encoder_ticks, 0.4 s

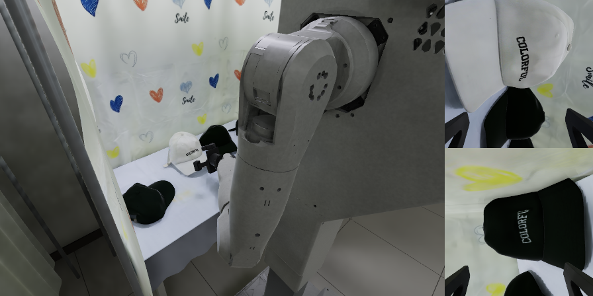R joints 7 -19 1 82 -116 22 -5, 588 -444 116, 85 -39 -37, -33 16 -93, 89. L joints -1 9 -36 -85 104 -30 -9, 571 1 128, 93 -7 -36, 36 -2 93, 89. Torso joints -147. Base. Camera -225 520 826, 65 -51 -56, -62 -79 0
2127,1833,2059,2981,725,2296,1991,89,2040,2156,1641,1076,3232,1709,1950,89,-147,0,0,2048

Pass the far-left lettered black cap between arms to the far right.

2128,1833,2060,2980,725,2297,1991,89,2040,2156,1641,1077,3233,1709,1950,89,-174,0,0,2048
